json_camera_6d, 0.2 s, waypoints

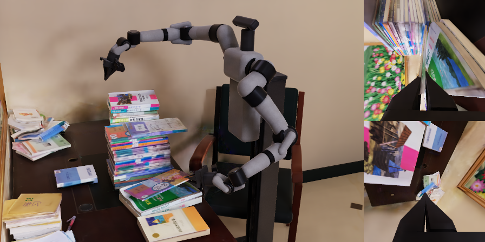R -375 -213 2141, -37 90 23, -75 -15 -64, 0. L 22 244 1835, -87 5 50, 19 95 24, 6. Camera 967, 0 -94 -34
{"right": {"position": [-0.375, -0.213, 2.141], "rotation": [0.543, 0.416, -0.729, -0.752, -0.147, -0.643], "gripper": 0.000}, "left": {"position": [0.022, 0.244, 1.835], "rotation": [0.463, -0.308, 0.831, 0.192, 0.950, 0.245], "gripper": 0.006}}

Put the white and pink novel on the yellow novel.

{"right": {"position": [-0.376, -0.215, 2.149], "rotation": [0.550, 0.415, -0.724, -0.753, -0.129, -0.646], "gripper": 0.000}, "left": {"position": [0.022, 0.244, 1.835], "rotation": [0.463, -0.308, 0.831, 0.193, 0.950, 0.244], "gripper": 0.000}}
